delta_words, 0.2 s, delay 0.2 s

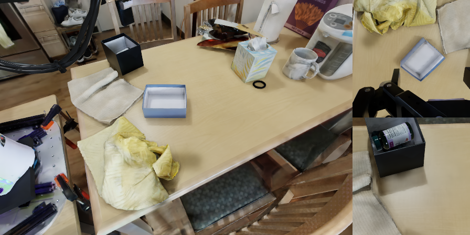R -112 124 330, -1 100 7, -67 -6 74, 87. Camera 506, -1 79 62, 100 1 0

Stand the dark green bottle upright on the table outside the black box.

R left 68 down 61 away 90 tipaway 5 ccw 1 tipright 1 close 10
